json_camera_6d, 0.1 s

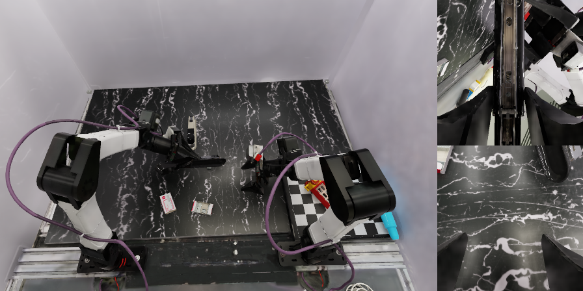R 88 112 869, -91 17 37, 7 -83 56, 78. L -82 51 827, 89 29 34, 42 -82 -40, 34. Camera 835, -2 -55 -84
{"right": {"position": [0.088, 0.112, 0.869], "rotation": [-0.400, -0.534, -0.744, 0.066, -0.827, 0.558], "gripper": 0.078}, "left": {"position": [-0.082, 0.051, 0.827], "rotation": [-0.165, -0.501, 0.850, 0.420, -0.815, -0.399], "gripper": 0.034}}

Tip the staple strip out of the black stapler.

{"right": {"position": [0.088, 0.112, 0.869], "rotation": [-0.400, -0.534, -0.745, 0.066, -0.827, 0.558], "gripper": 0.078}, "left": {"position": [-0.081, 0.050, 0.832], "rotation": [0.101, -0.868, 0.486, 0.441, -0.399, -0.804], "gripper": 0.000}}
